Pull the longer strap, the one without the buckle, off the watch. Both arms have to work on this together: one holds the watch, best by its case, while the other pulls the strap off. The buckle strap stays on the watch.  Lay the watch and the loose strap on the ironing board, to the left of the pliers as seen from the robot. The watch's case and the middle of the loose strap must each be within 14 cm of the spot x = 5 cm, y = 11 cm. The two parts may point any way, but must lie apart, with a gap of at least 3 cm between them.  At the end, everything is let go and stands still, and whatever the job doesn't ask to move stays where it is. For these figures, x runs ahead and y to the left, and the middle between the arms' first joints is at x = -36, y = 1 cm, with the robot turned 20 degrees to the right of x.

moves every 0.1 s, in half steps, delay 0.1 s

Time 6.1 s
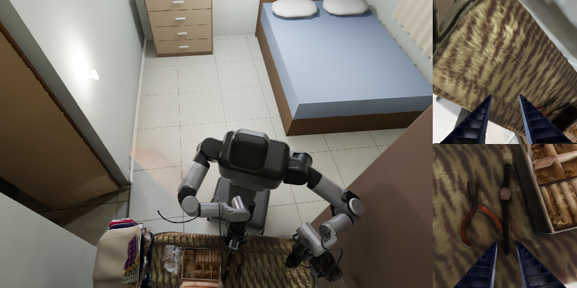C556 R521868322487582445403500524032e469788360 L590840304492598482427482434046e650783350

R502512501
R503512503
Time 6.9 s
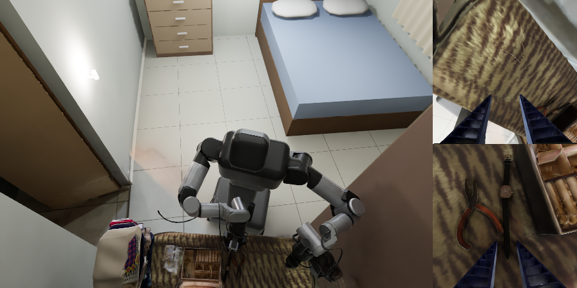C556 R521871322487582444403500524032e470789360 L590840304492598482427482434046e650783350

R500500500
hold
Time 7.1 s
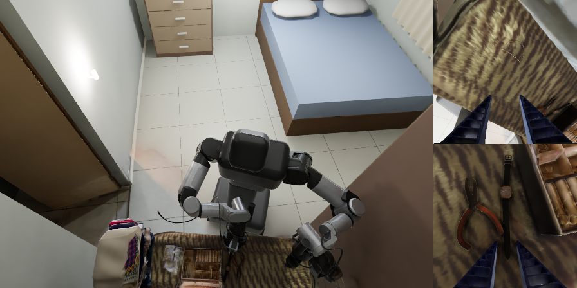C556 R521871322487582445403500524032e470788360 L590840304492598482427482434046e650783350

hold
hold
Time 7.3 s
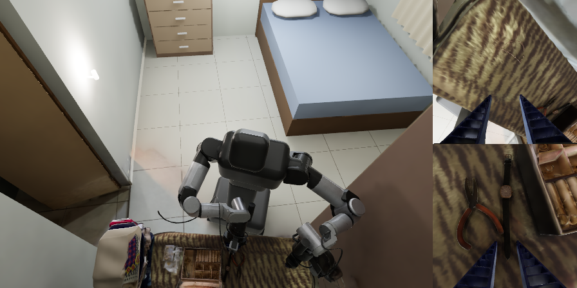C556 R521871322487582445403500524032e470788360 L590840304492598482427482434046e650783350

R500500500498500500468
R500500500498500500468
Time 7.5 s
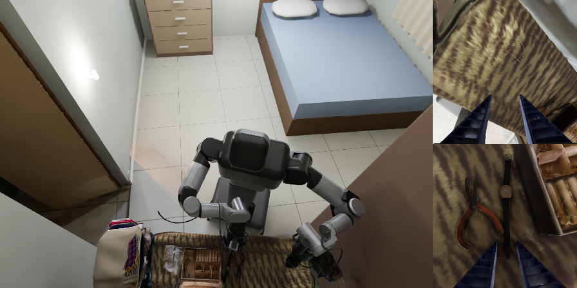C556 R521871322486582444403500524018e470788360 L590840304492598482427482434046e650783350

R500502502500500500482
R502500501500500500493
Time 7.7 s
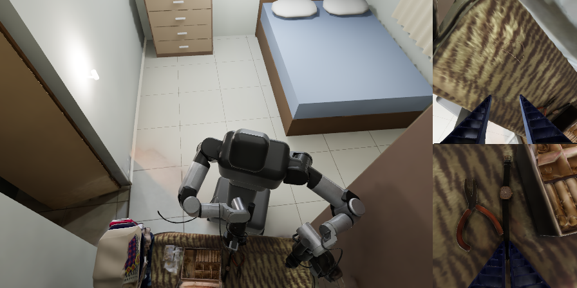C556 R521871322486582444403500524008e470788360 L590840304492598482427482434046e650783350

R502500501500500500493
R500500502500500500493
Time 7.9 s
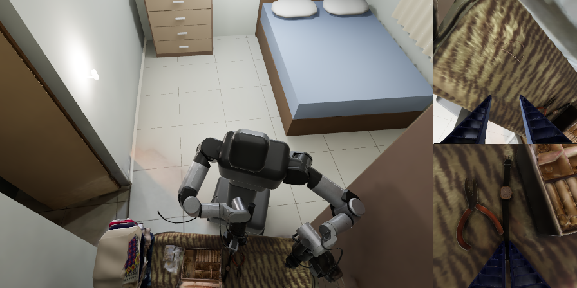C556 R521871322486582444403500524008e470788360 L590840304492598482427482434046e650783350

R500486500
R500472500
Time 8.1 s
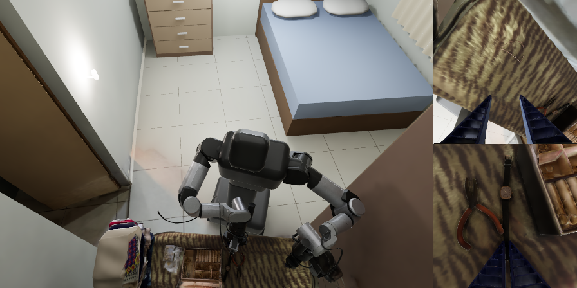C556 R521870322486582445403500524008e470788360 L590840304492598482427482434046e650783350

R501466496 L496504501502496500500
R503468495 L495508503504494501500e501480494
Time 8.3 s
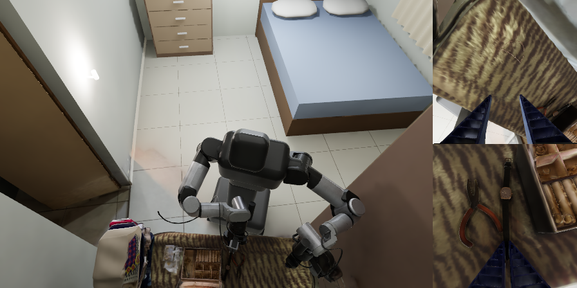C556 R522867323486582445403500524008e470787359 L590840304492598482428482433046e650782350

R515468494498484500492 L493514504509492504500e500480492
R527464493498468500492 L495516503511488503500
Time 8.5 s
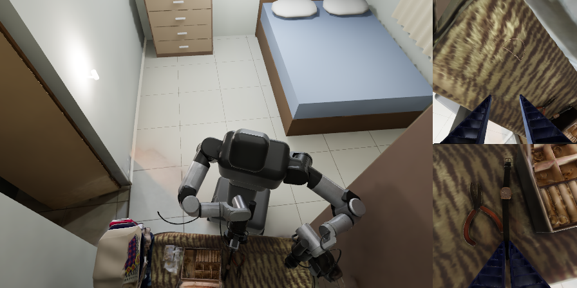C556 R522865323488582445402500522008e469785359 L589841304492598484429483432046e650781350

R534468494500462500492 L491518504511488503500
R537474493500460498492 L489518507511488503500
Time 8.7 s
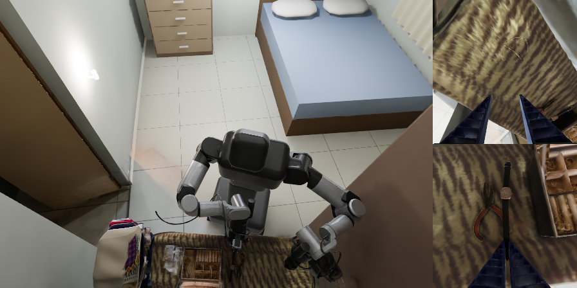C556 R526862322495582444400500509008e468782358 L588843305491599487433485428046e649781349

R541480492498462499492 L489518507511488503500
R541486492498462500492 L489518507511488503500e496496493
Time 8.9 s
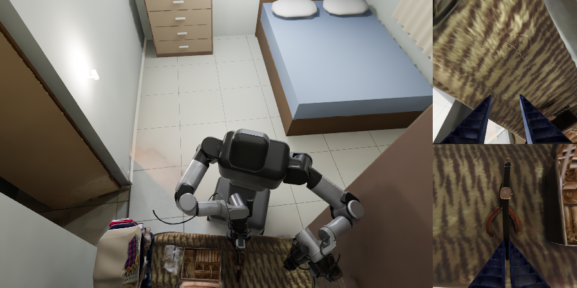C556 R530860322504582443400500494008e466779358 L587845305490599491436487424046e648782348

R541490492498462500492 L491518504512488505500e497494495
R539492491498464500492 L494518501509488504500
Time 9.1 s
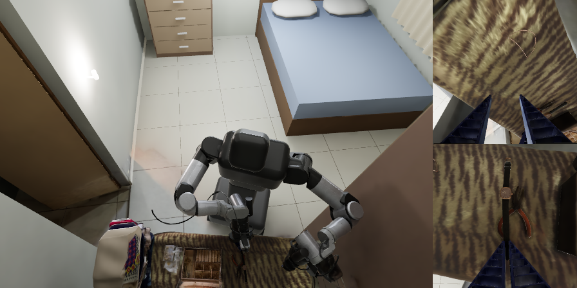C556 R535858322512582444402501479008e466777358 L586847306489599495440489421046e647782347

R539496491498464500492 L493520504511488503500
R539496491498464500492e498498500 L491520506512488505500
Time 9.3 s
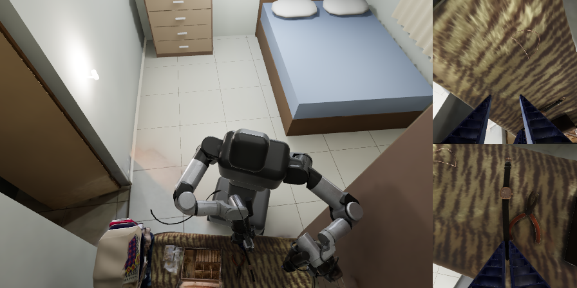C556 R540858321520582446406501466008e466776358 L585848306487599498444491418046e647783347

R539500491499464502492e500500500 L493518506512488505500
R543502490500464500492 L493520506511488503500
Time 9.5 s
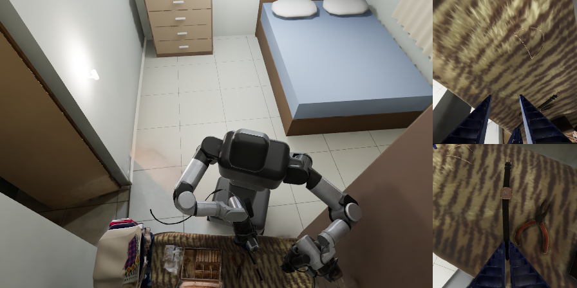C556 R544858321527582449412500452008e466775358 L585850307485599501448493415046e646784347

R543506490500462500492 L493522506511488503500
R540506488498464500492 L493520506511488503500e495504497
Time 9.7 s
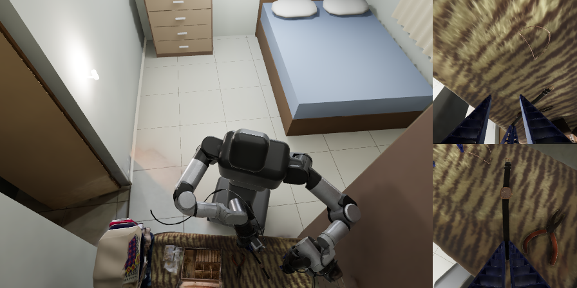C556 R550859320536582455422500437008e467774357 L584853307484599505452496412046e645786346

R538510489498464500492 L493520506509490504500e497502497
R536510487498466500492 L497518503507492502500
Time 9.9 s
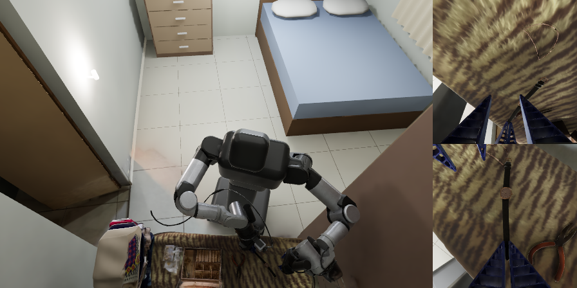C556 R555860320542582461432500427008e468773356 L583855308482598508456499410046e645786346

R519508487498480500492 L497512503504496501500
R516508490500484500492e510504498 L497512503
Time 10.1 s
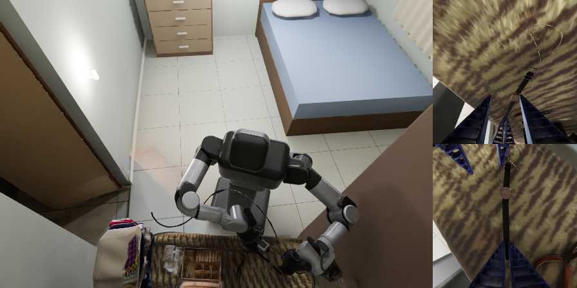C556 R557861319545582464437500422008e469772356 L583855308481598509458500409046e644787346

R517510494500480500492 L497512503
R518508491500484500492 L497510503
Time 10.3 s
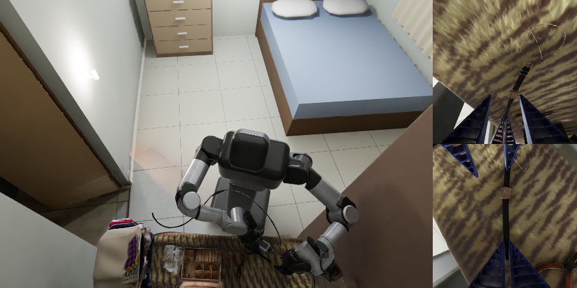C556 R559862319547582467443500418008e471772355 L582856308481598509458500409046e644787346

R513510493499486502492 L499510502
R509504494498490500492 L499508504
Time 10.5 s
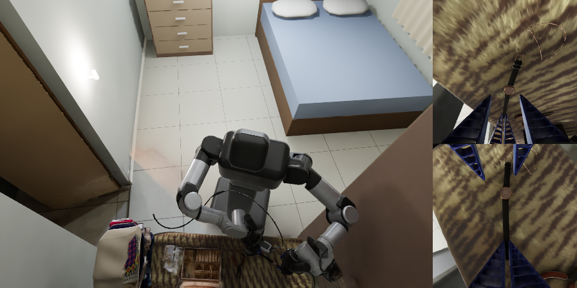C556 R561863318549582471449500414008e472772355 L582857308481598509458500409046e644788346

R505504495500492500492 L499508504
R507504494500492500492 L499508502
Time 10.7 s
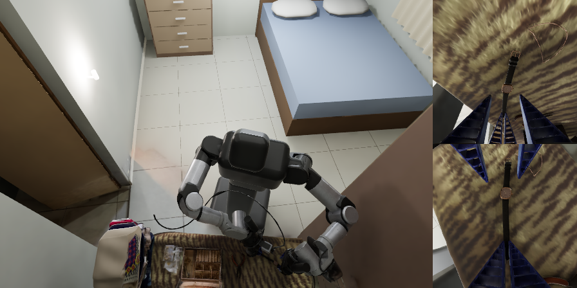C556 R562864318550582473452500412008e473772355 L582858308481598509458500409046e644788346

R506506492498490500492 L499508502
R507508494498490500492 L500508502
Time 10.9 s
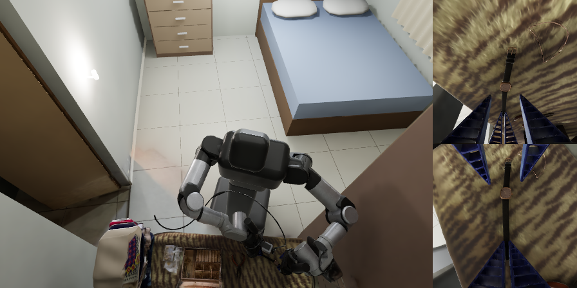C556 R562864318551582474455500411008e474772354 L582858308481598509458500409046e644788346

R504506493498492500492 L501508504
R503502495 L501506504
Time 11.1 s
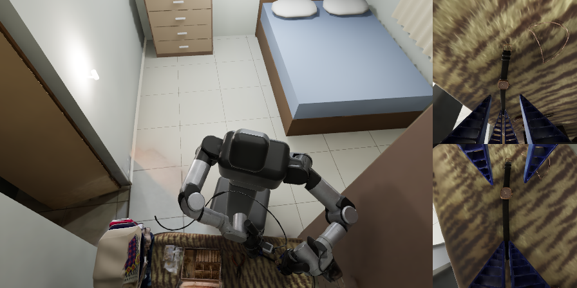C556 R563865318552582476458500409008e475772354 L582859308481598509458500409046e643788346

R501498496 L499504502
L499504502
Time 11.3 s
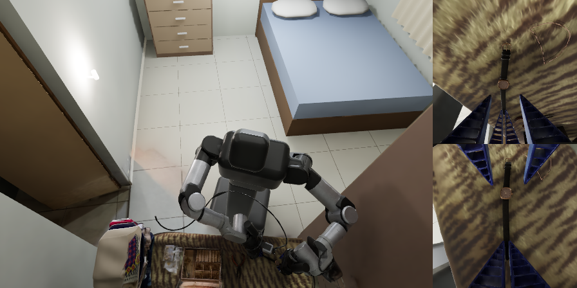C556 R563865317552582476458500409008e475772354 L582859308481598509458500409046e643789346

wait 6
L502512501
L502520501500504500500
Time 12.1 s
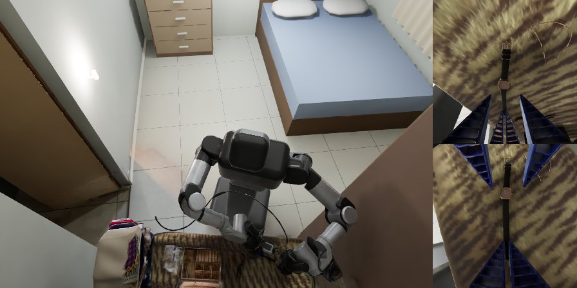C556 R563865317552582475458499409008e475772354 L582860308481598509457500410046e643789346

L503522503
L500512500
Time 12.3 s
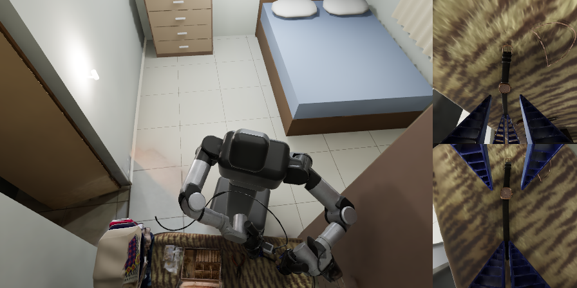C556 R563865317552582475458499409008e475772354 L582862309481598509456500410046e643790346

L500512500500502500500
L502512500
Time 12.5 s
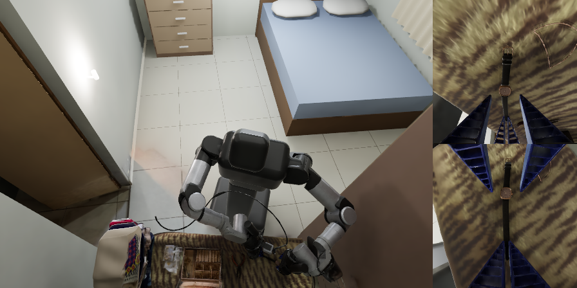C556 R563865317552582475458499409008e475772354 L582863309481598509456500410046e643790347

L502514501500502500500
L502514500
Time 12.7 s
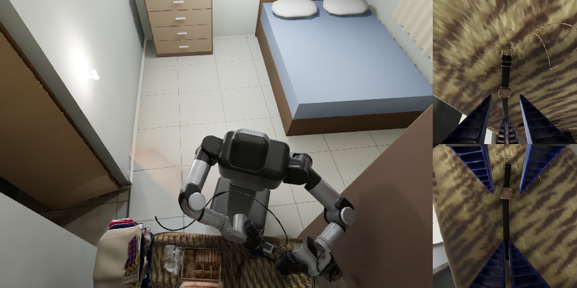C556 R563865317552582475458499409008e475772354 L582864309481598509455500411046e643791347

L500514500502502500500
L500510500
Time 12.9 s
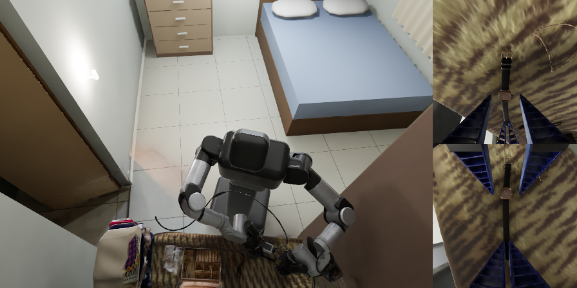C556 R563865317552582475458499409008e475772354 L582866309482598510454500411046e643792347

hold
hold
